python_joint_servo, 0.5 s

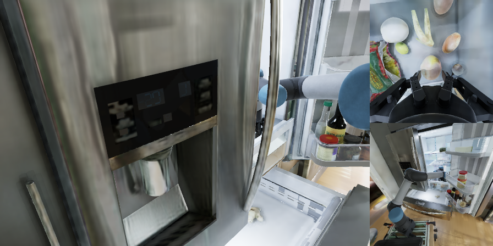R joints -208 -43 60 -108 -94 -20, 750 -267 92, -3 -7 -100, -14 -99 7, 60. Camera 276 540 617, 66 -61 -43, -69 -72 -5
arm.servo_j([-3.629, -0.744, 1.051, -1.877, -1.646, -0.344])
arm.gripper.move(0.060)

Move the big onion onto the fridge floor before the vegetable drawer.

arm.servo_j([-3.629, -0.728, 1.070, -1.911, -1.646, -0.329])
arm.gripper.move(0.085)
